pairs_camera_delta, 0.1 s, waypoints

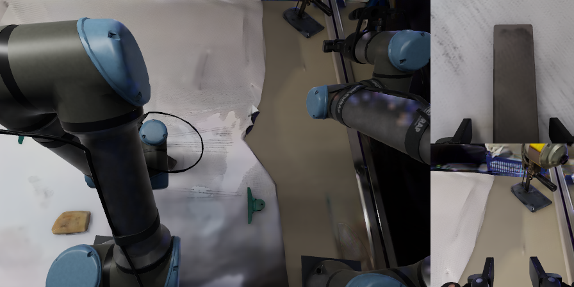R 373 -315 755, -6 -44 90, 100 -9 3, 40. L -258 35 950, -30 20 93, 53 -78 33, 80. Camera 897, -1 -40 -92

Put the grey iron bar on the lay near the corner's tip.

R: position x=+0 y=+0 z=+0 rotation rx=+0.0 ry=+0.0 rz=+0.1 grip=+1 | L: position x=+0 y=+0 z=+1 rotation rx=-0.1 ry=+0.0 rz=+0.0 grip=-40
